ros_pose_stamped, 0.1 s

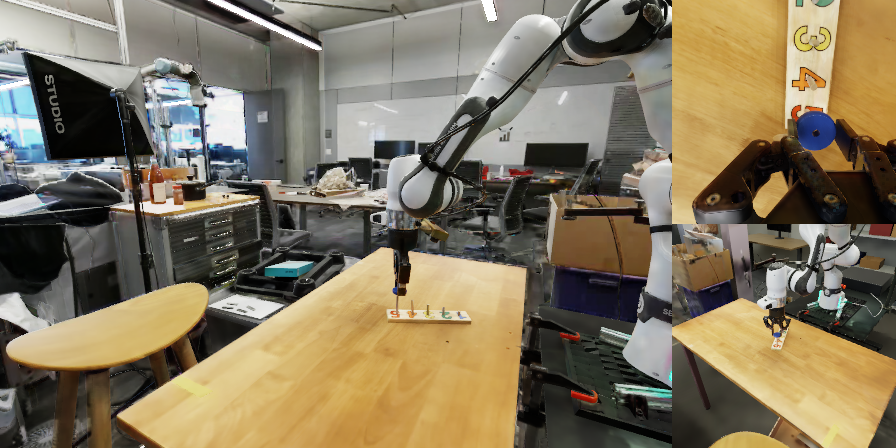R 535 -7 86, 1 -1 -100, -48 88 -1, 37. Camera 244 809 445, 50 -84 -21, -86 -51 0
pose: {position: {x: 0.5348, y: -0.0070, z: 0.0862}, orientation: {x: -0.246, y: 0.969, z: -0.004, w: 0.003}}
gripper: {position: 0.0373}

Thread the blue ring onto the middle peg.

pose: {position: {x: 0.4882, y: -0.0243, z: 0.0909}, orientation: {x: -0.246, y: 0.969, z: 0.003, w: -0.001}}
gripper: {position: 0.0000}
